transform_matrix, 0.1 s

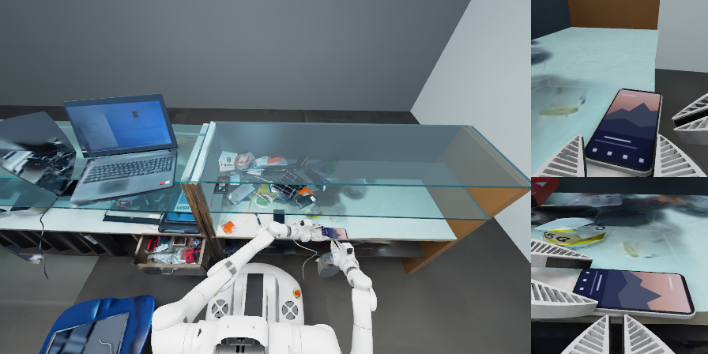R 488 -438 421, 84 5 -55, 6 -100 1, 11. L 555 -392 418, 20 -90 -40, -98 -22 0, 68. Camera -73 -58 1569, 68 1 -74, 1 -100 0
right matrix: 0.546 0.060 0.836 0.488 0.038 -0.998 0.047 -0.438 0.837 0.006 -0.547 0.421; gripper: 0.011
left matrix: 0.082 -0.976 0.201 0.555 -0.387 -0.217 -0.896 -0.392 0.918 -0.004 -0.396 0.418; gripper: 0.068

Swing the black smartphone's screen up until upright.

right matrix: 0.542 0.060 0.838 0.487 0.038 -0.998 0.048 -0.439 0.840 0.006 -0.543 0.422
left gripper: 0.065
